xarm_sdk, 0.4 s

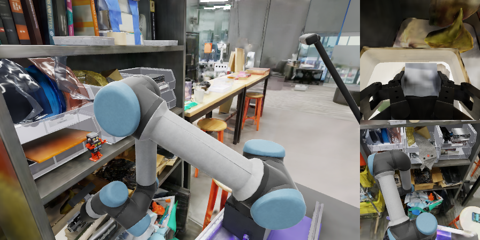R 489 430 146, 66 29 -69, 40 -92 0, 50. Camera -145 532 769, 63 -68 -38, -73 -68 0
arm.set_servo_cartesian([489.4, 430.0, 145.7, -180.0, -46.0, 23.5])
arm.set_gripper_position(501)

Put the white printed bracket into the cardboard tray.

arm.set_servo_cartesian([490.4, 431.2, 141.1, -180.0, -46.0, 23.5])
arm.set_gripper_position(658)
